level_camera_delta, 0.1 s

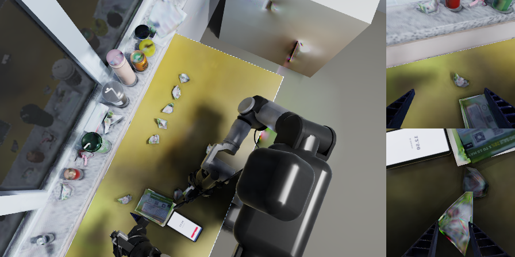R 2 1385 -38, -35 86 -37, -73 0 68, 44. L -275 1206 -167, -61 61 51, 63 -1 77, 103. Camera 1429, 0 98 18, 100 0 0

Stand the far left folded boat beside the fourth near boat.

R498481498499500501499
